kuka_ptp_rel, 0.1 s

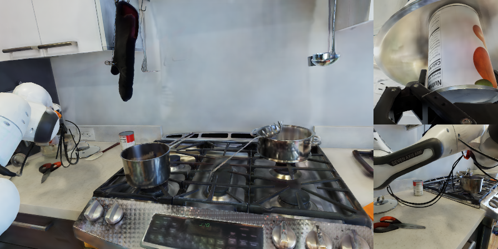R joints 41 60 31 -55 -47 146 28, 777 -506 84, 48 -40 -78, 64 77 0, 82. Camera -563 1 428, 61 -75 -26, -79 -61 -8

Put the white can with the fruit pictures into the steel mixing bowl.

PTP_REL {A1 -1.13, A2 -3.70, A3 0.10, A4 -4.47, A5 0.13, A6 0.41, A7 1.45}
GRIP(88.2)
